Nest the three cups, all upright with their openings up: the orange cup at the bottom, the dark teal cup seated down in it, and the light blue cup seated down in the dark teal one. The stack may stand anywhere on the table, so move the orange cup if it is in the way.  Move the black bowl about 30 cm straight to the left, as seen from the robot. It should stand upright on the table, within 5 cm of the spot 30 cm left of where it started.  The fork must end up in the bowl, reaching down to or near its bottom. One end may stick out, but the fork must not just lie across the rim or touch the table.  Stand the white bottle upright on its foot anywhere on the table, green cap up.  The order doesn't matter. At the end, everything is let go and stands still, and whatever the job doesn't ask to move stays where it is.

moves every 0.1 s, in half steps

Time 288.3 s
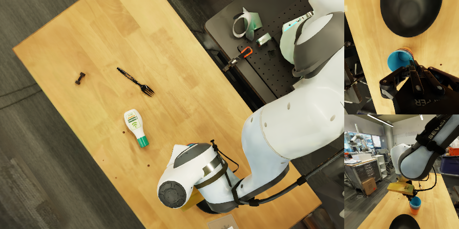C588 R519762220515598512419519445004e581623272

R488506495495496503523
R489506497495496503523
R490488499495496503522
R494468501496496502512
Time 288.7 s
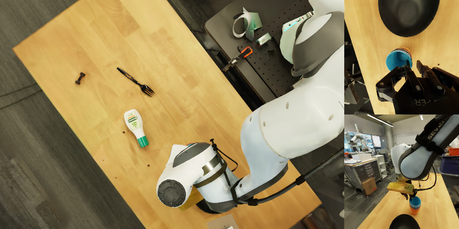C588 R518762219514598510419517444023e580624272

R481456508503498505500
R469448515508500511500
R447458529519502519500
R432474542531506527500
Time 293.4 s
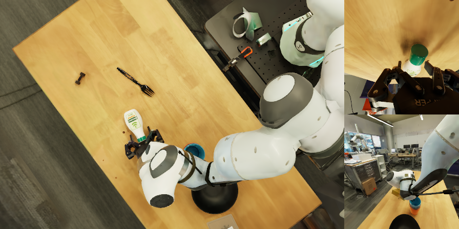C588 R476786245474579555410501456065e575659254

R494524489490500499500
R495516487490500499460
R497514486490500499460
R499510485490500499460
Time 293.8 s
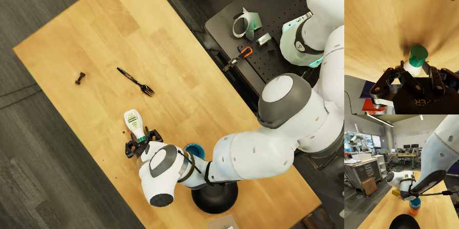C588 R476787245474579555410501456053e575660254

R500508484489502497460
R502506487492502498460
R503506489494500497463
R504490491494500497463
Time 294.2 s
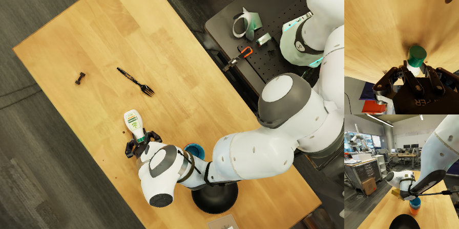C588 R476787244474580554410500456037e575660254

R503472494494500497463
R505450493483498489490
R506430494472496481490
R510424497461494474490
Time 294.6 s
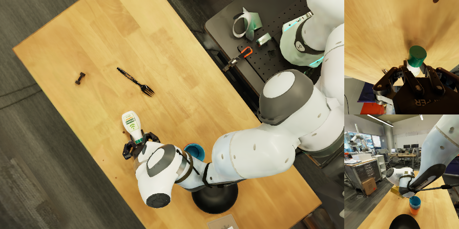C588 R474782242475584549410499456037e574656257

R516424500454494466490
R523432501450492463490
R529440498449490464490
R531450494448490467490
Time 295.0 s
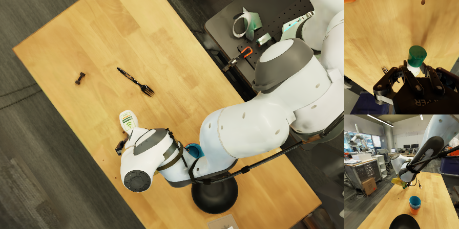C588 R473774243487594532411504454037e568644266

R532456492449490469490
R529462491449488469490
R526466490450488471490
R525472491450488471490
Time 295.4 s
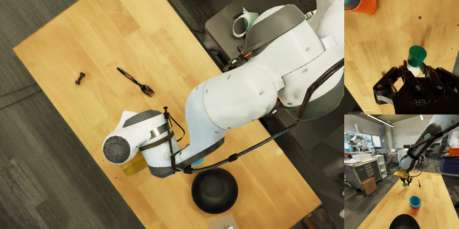C588 R474769242503600505414506450037e561637280

R525474491452488471490
R525476491454488470490
R522476490454490470490
R517476486451490470490
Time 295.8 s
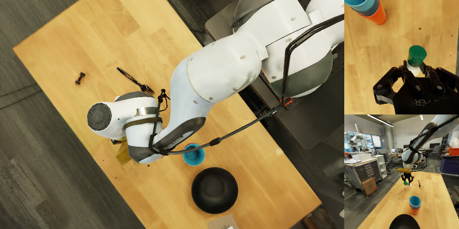C588 R476768243518597484416506445037e555636290

R513478486451490470490
R507482485452490471490
R502488483452490471490
R501494481451490472490
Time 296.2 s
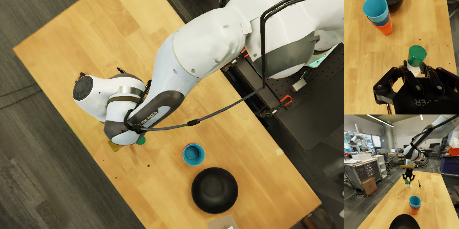C588 R478765243534587464419507441037e549640300

R500496479451490472490
R498496480451490472490
R496496480451492472490
R491496480454492475490
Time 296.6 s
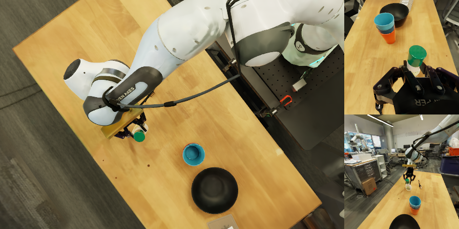C588 R479764242547571448423505437037e543650307

R489496481455494477490
R489498481469496485490
R490498482480498493490
R492494481487498498490
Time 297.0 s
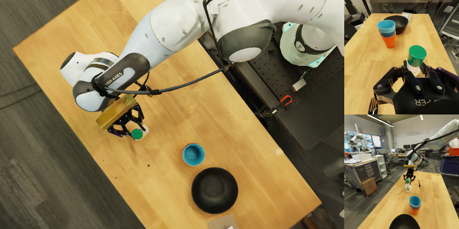C588 R478765242553559440424502435037e539660311

R497488481493498499490
R498486483493498499490
R500490487
R500494491
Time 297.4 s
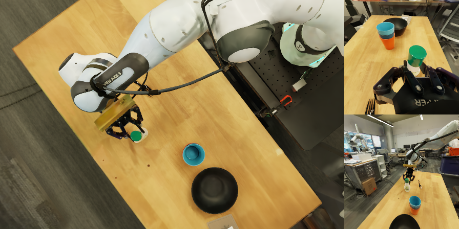C588 R478763241554558439424501435037e539661311

R500500496
hold
hold
hold
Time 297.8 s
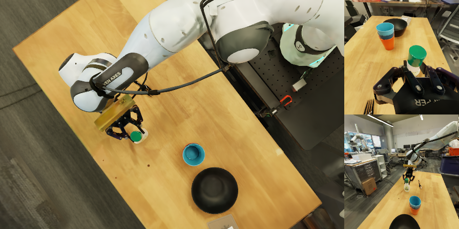C588 R478764240554557438424500434037e539662311

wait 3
R503510501
R503522501
R503530501
R500534500
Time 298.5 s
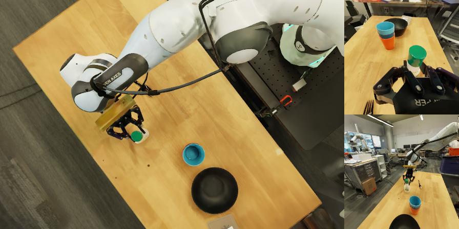C588 R478766240554556438425500434037e538663311

R497528499
R496518500
R493512499
R493506499
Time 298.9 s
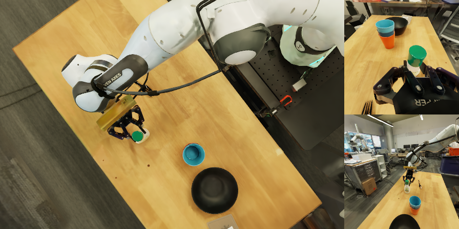C588 R478768240555556438425500434037e538665311

R494506501
R496508500
R496508502
R496508502
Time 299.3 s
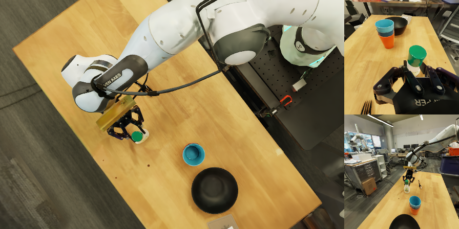C588 R478768240555556438425500434037e538666311

R496508502503500501528
R496508502503500501528
R499506503503500501528
R499504503503500501521
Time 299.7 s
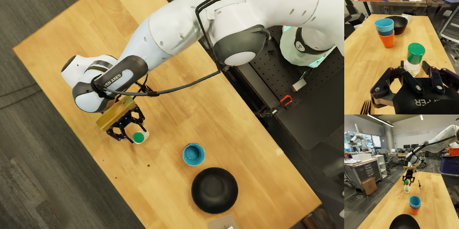C588 R478768240554556438425500434052e538666311

R490492515504500503512
R480480527
R472474549508498507500
R468470567513496511500
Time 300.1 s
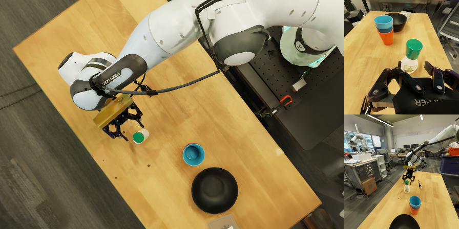C588 R474768243552560439424499435065e538666311

R474472582518494515500
R479474591522492520500
R486484595525490525500
R496492596529490528500
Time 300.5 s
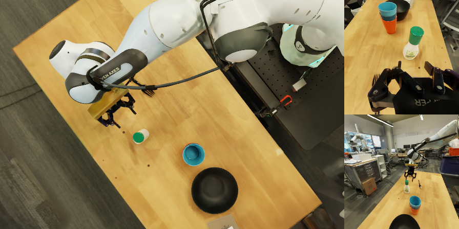C588 R467767256546572447426498433065e539661312

R504500596531488531500
R512504596533488532500
R517504598533488532500
R520502599533488532500
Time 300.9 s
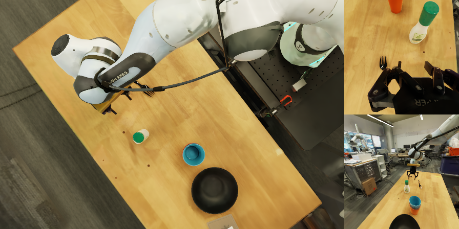C588 R463770269534586462429497429065e542651310

R521500600533488532500
R523500601533488532500
R525502600532486530500
R526502597531488528500
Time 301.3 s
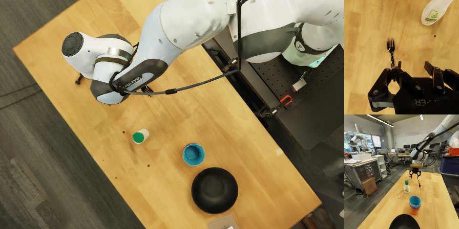C588 R460773283518596479433497426065e545643308

R530498572524490519500
R532500562520490516500
R528500555518492515500
R527502554517492514500
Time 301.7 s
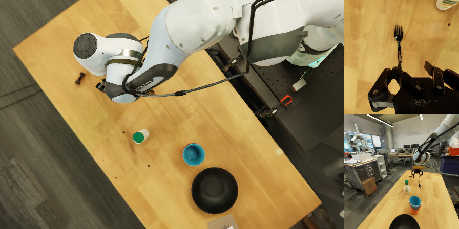C588 R459775291508599491436498423065e547639306

R528502546513494511500
R529504537511494508500
R530504529508496507500
R530504525507496505500
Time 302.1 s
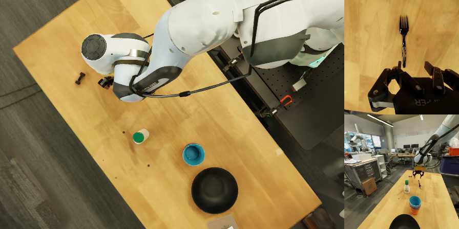C588 R459777296503600496437499422065e548638304

R529504523506496503500
R528504521505496502500
R525506521505496502500
R524506519
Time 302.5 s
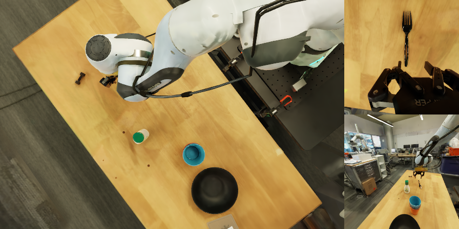C588 R459779298500600499438499421065e548638304

R524504514
R525502512
R524500510
R524500510
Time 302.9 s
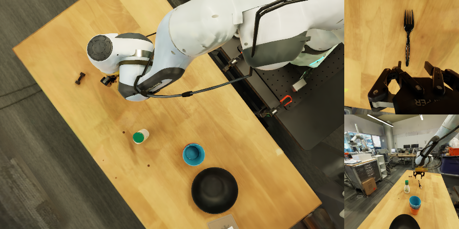C588 R459779299500600500439500421065e548638304

R522498506
R516494505
R512492500
R506490499
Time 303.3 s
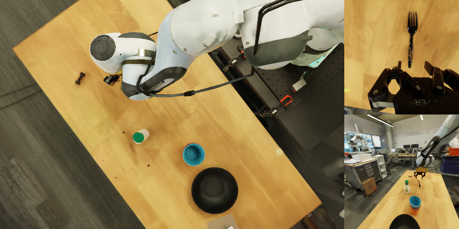C588 R462780300501600500439501421065e549637304

R504494498
hold
hold
R499504498
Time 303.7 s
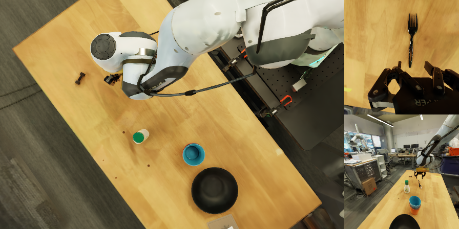C588 R462779300501600500439500421065e549636304

R498504496
R496504497
R496504497
R497504499
R496504500
R496504500
R496502500
R501514497
R504526495
R506544494
R508558493
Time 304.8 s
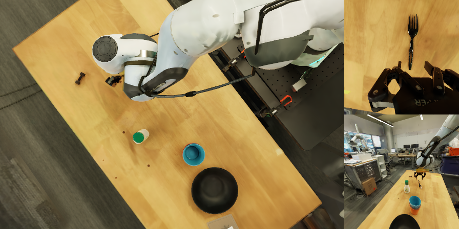C588 R463782299501600500440501420065e549637304

R504554495
R498546496
R493536499
R489528497
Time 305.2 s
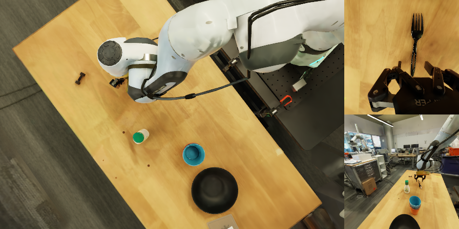C588 R465788299501600501440501420065e547641303

R487520498
R489514497
R489512497499502503460
R489510497498502501460
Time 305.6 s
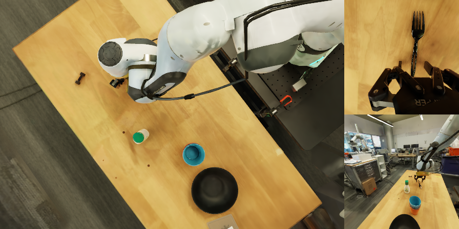C588 R465790299501600501440501420058e546643303

R491508496498502501460
R491508496498502501460
R492506498498502501460
R492506498498502501465
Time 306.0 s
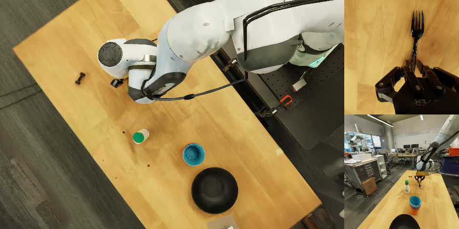C588 R464790299501600501440501420021e546643303

R493508499498502501475
R496508500498502501484
R497490499498502501487
R499472498498500501487
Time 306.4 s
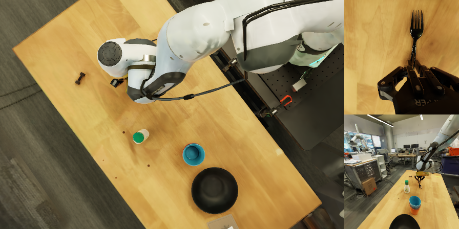C588 R464790299500600500440500420014e546643303

R513454486501500502487
R529436475
R550422461502498504490
R569414455
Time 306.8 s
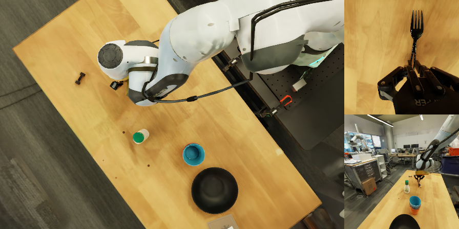C588 R465785295499600500441499419014e549639301

R582412453505500504490
R587412455507502505490
R589414458507502505490
R588416461507502505490
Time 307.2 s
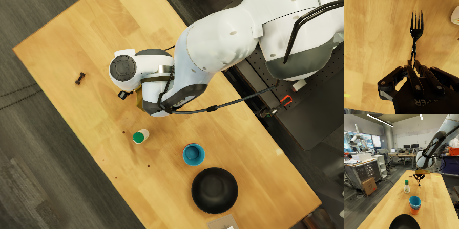C588 R473776286496600501442499419014e556629297

R587418464508500507490
R586420465507500508490
R587420464507500508490
R586422462507500508490
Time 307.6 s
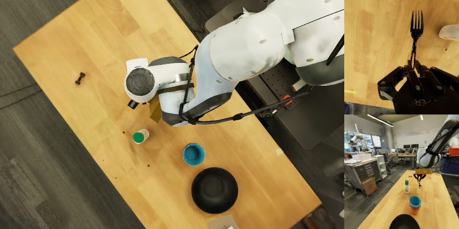C588 R480768279493600503443499418014e565622293

R585422460507500508490
R584424458507500508490
R583426457508500510490
R582430458508500510490
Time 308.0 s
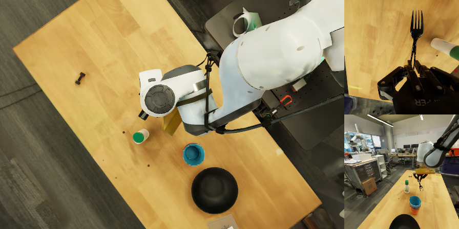C588 R489760271489599507445499417014e575614291

R582432455506500511490
R582436453506500511490
R578438451507498512490
R577442449507498512490
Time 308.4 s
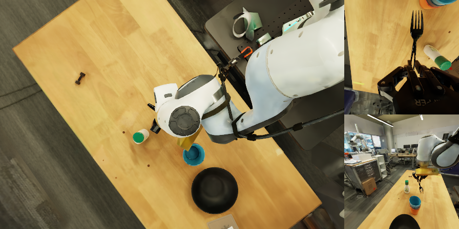C588 R498751260481598511447499415014e586609289

R574450444508498514490
R573456442508498514490
R570468441509500513490
R566476441510500510490
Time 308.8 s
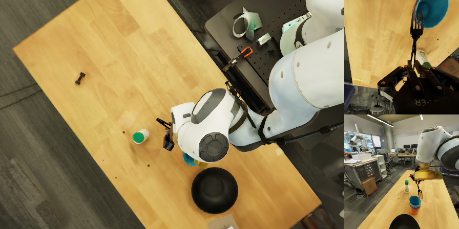C588 R506746248473595513450497413014e593606288

R560486440510500510490
R552490437510500510490
R542496436510500510490
R536502432511502512490
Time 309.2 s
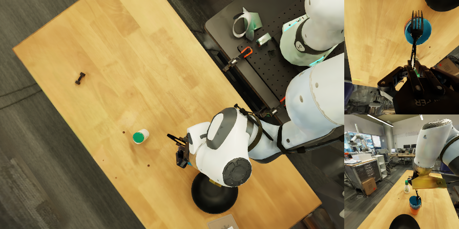C588 R513745237469594514452497412014e597606285

R531512431511502512490
R527518428511502512490
R526522427511500512490
R524524428513500511490
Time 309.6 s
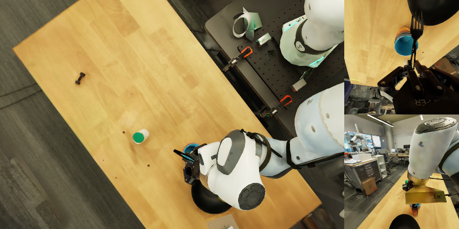C588 R519748223464592516454498411014e601611276

R523524426511502512490
R521524427510502510490
R513516449509504509490
R511516458508504507490
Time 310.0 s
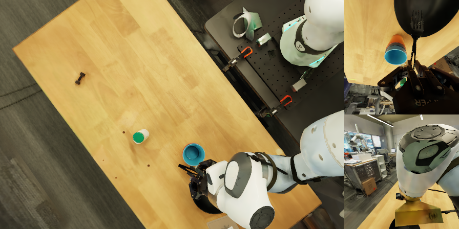C588 R523753212460590518456499410014e603616269

R509512463506504506490
R512510464506506506490
R513508470505506504490
R513506474505506504490
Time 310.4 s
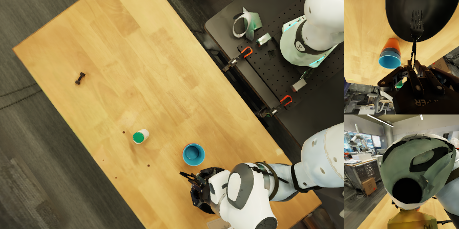C588 R524755206458589519456499410014e604620265

R510504481505506504490
R508502486505506504490
R509500488504506503490
R510500490504506503490
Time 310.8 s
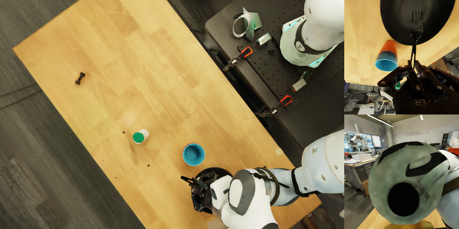C588 R525757202457588519457499410014e605623262

R510498490504506503490
R510498490504506503490
R509496495504506503490
R507494501504506503490
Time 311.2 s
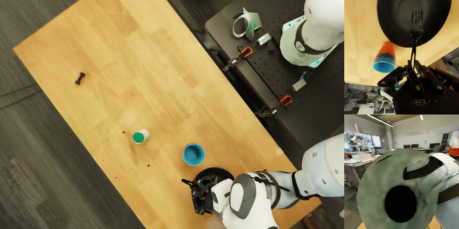C588 R525758200457588519457499410014e605624260

R507492505504506503490
R507492508503506501490
R507490508503506501490
R507490508503506501490
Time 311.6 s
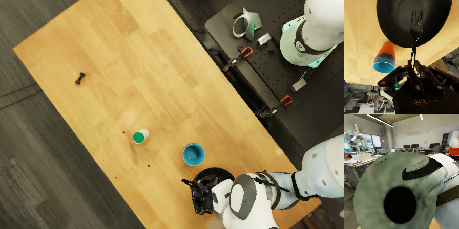C588 R525758200457588520456499410014e605624260

R506490506503506501490
R506492503
R504492503
R502494504
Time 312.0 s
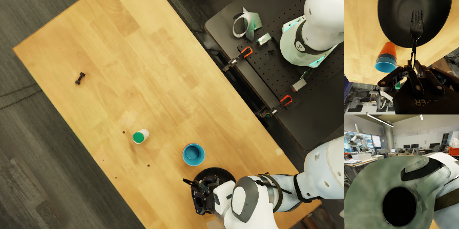C588 R526757200457587522455500411014e606624260

R500496504
R499496503
R499496503
R499496503
R500498504
hold
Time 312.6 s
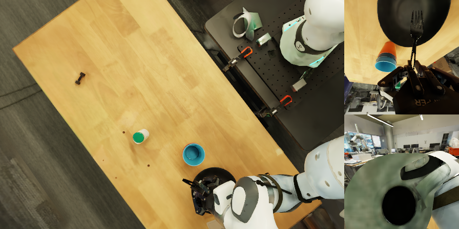C588 R526757200457587522454500411014e606624260

R502500504
R502502504
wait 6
R503516501
R506532503
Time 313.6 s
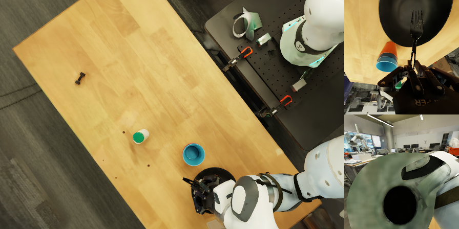C588 R526757201457587523454500411014e606624260

R506556503
R504578498
R499582494
R496580489
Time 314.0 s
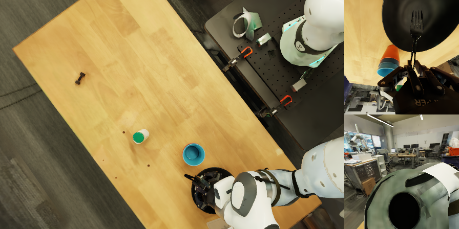C588 R528763203458588523455502411014e606626258

R492566486
R490554482
R488540479
R490530478
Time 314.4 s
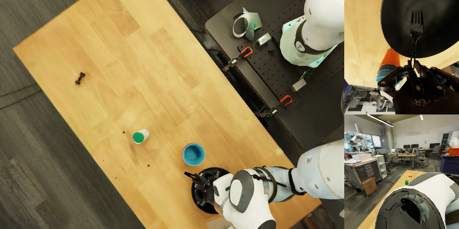C588 R528770204457587524455502411014e606630255

R490524478
R491522480
R491520480496502500521
R491522480496502502521
